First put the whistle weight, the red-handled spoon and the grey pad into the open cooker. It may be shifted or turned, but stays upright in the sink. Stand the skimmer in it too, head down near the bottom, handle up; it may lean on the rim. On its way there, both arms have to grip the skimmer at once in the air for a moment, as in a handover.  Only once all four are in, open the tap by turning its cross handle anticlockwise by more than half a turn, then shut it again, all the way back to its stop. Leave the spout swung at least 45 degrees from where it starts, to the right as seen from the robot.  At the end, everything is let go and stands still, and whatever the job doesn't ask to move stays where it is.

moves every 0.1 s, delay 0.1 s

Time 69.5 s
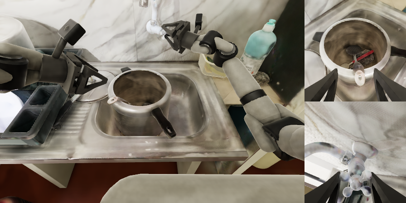C547 R514560400424494565525590537041e582580293 L468565332562556555566500425051e423506224

R499503500
R499503500
R499502500
R500502500
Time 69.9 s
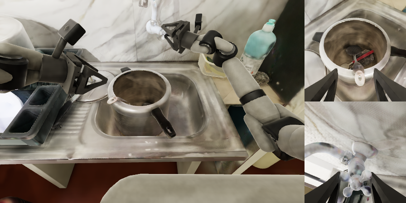C547 R514560400424494565525590536041e581581293 L468565332562556555566500425051e423506224

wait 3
R500501500500500500519 L504489506502504497495
R500501500500500500519 L508477513503507494495
R511499490501500500514 L510462523506511490487
R523493480 L517457525507515487490
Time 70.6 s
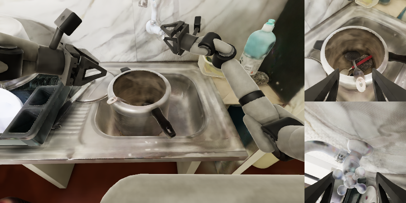C547 R514562398424496565525590535059e584582290 L471556336571548551559498419041e423505228

R539498471503499496500 L517454528508516486486
R547501467504497492500e547495471 L518454528508517486491
R552504463506495486500e554483469 L518455527507517486486
R554504462508493481500 L518457526507516487491
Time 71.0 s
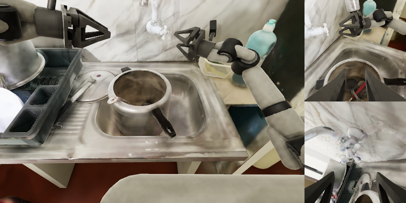C547 R528565387422501562531587538059e595583282 L476538346588529539541498409024e421505239

R543502469507493484500 L514467521505512490491
R530501476505494488500 L511476516504509492495
R513497486503497494500 L506489508502505496500
R502495495502499498500 L503498503
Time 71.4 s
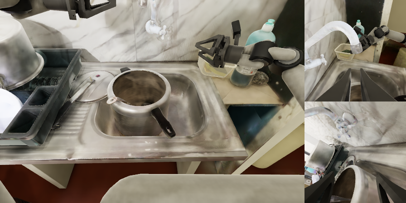C547 R545568376419514556545577545059e609576272 L482526354596515526526500403013e421507251

R498491499
R498490499503499501500
R498491500503499501500
R498491500
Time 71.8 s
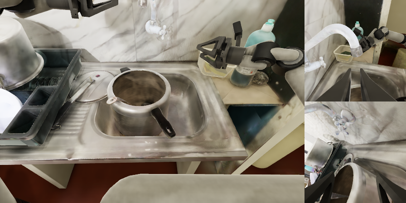C547 R545568375418515556545576546059e610576271 L482525354596514525525500403013e421507253

R499492500
R499494500
R499496500
R500498500
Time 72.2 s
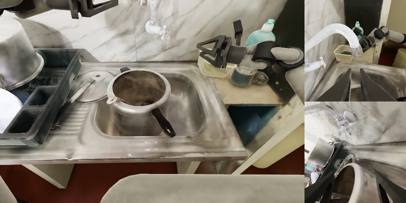C547 R545567375418514556545576547059e610576271 L482525354596514525525500403013e421507253

hold
hold
hold
L514499503
L529498505
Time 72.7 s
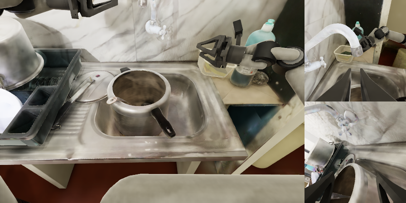C547 R545567375418514555545576547059e610576271 L482525354596514525525500403013e421507253

L538498503499499499500
L538498500499499499500
L533499499500497500500
L531501499499496500500
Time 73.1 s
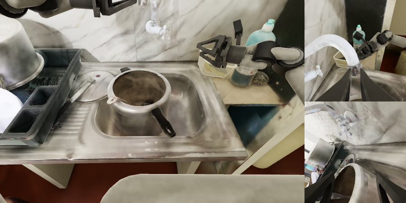C547 R545567375418514555545576547059e610576271 L496525356595513529529501404013e422507257

L532500499499496500500
L533499499499496500500
L532500502499495501500
L531500504499495501500
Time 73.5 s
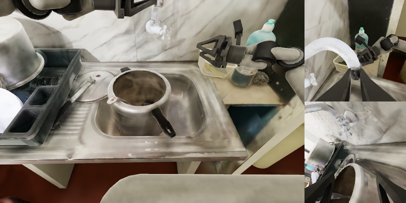C547 R545567375418514555545576547059e610576271 L507525356593513534534500406013e424507259

L530500506499495500500
L530501506499495500500e504505519
L529502508499495501500e505506521
L529501509499495500500
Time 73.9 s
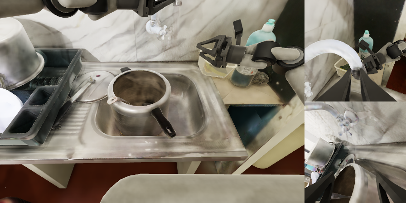C547 R545567375418514555545576547059e610576271 L518525359590513542542500409013e426508266

L528502511499495501500
L528501513499495501500
L527500515500495500500
L526499516500495500500
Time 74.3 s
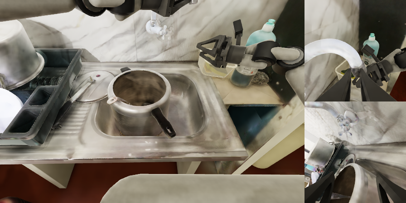C547 R545567375418514555545576547059e610576271 L530526365586513549550499413013e431510276

L523498516500495500500
L522498516500495500500
L504496503
L487495490
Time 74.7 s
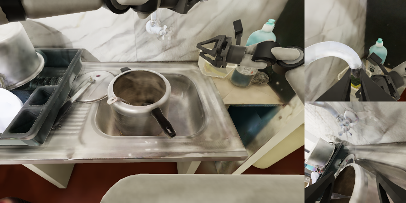C547 R545567375418514555545576547059e610576271 L537526370583513554554500416013e435511281

L470494481500500501521
L462491477500500501521
L466493480500499500523e479495467
L474494485500499500513e484498474
